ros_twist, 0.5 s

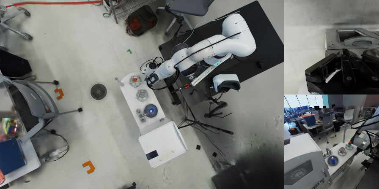R 500 -98 -28, 12 9 -99, -4 100 9, 0. Camera 683 155 1511, -3 -8 -100, -92 40 0

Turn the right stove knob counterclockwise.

twist: {linear: {x: 0.004, y: 0.024, z: -0.002}, angular: {x: 0.00, y: -0.03, z: 0.00}}
gripper: {position: 0.000}
